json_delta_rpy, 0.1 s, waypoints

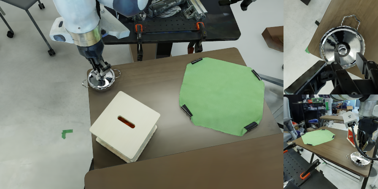R 540 -257 80, 0 1 -100, 76 65 0, 36. Camera 924 -115 642, -46 1 -89, 0 100 1

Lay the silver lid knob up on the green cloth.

{"arm": {"position": {"x": -1.8, "y": -1.6, "z": -11.6}, "rotation": {"roll": 0.1, "pitch": -0.1, "yaw": 0.7}}}
